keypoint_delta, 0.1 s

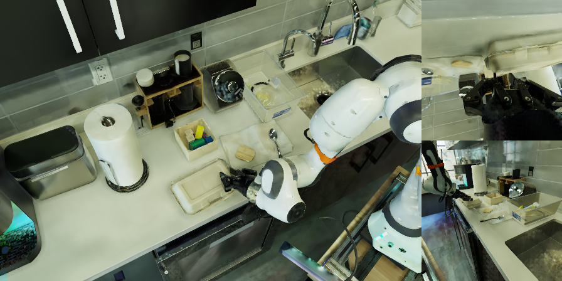R 63 1073 633, -52 51 68, -84 -17 -52, 41. Camera 1164, 0 81 59, 100 0 0

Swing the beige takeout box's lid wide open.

R506514496499504496506505501
